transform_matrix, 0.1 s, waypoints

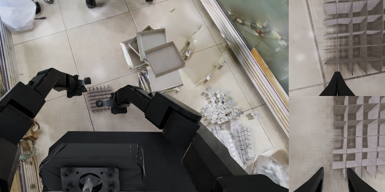R 331 114 28, -6 39 -92, 98 19 1, 34. L 417 272 36, 6 -38 -92, -99 -16 0, 0. Camera 112 -45 934, 30 1 -95, 2 -100 0
right matrix: -0.178 0.982 -0.065 0.331 0.903 0.189 0.386 0.114 0.391 0.010 -0.920 0.028; gripper: 0.034
left matrix: 0.150 -0.987 0.063 0.417 -0.913 -0.163 -0.375 0.272 0.380 -0.001 -0.925 0.036; gripper: 0.000

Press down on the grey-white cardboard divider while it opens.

right matrix: -0.171 0.983 -0.067 0.331 0.902 0.184 0.391 0.115 0.396 0.006 -0.918 0.029; gripper: 0.033
left matrix: 0.153 -0.986 0.062 0.419 -0.905 -0.165 -0.393 0.269 0.398 0.004 -0.917 0.039
